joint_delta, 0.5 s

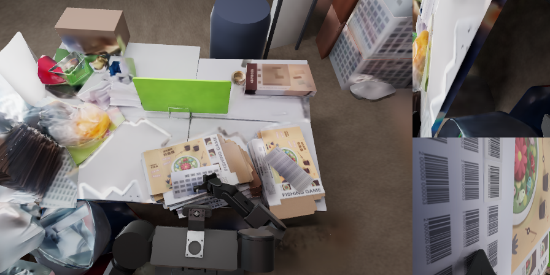R joints -21 22 50 -100 31 38 32, 412 -9 117, 64 45 -62, 63 15 76, 0. L joints -55 -26 -4 98 -40 30 -5, 103 361 52, 89 18 -41, -31 -42 -85, 98. Camera -101 -35 1410, 51 2 -86, 5 -100 1

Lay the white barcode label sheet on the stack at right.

R563551499427498488522500 L496497500503499496496501
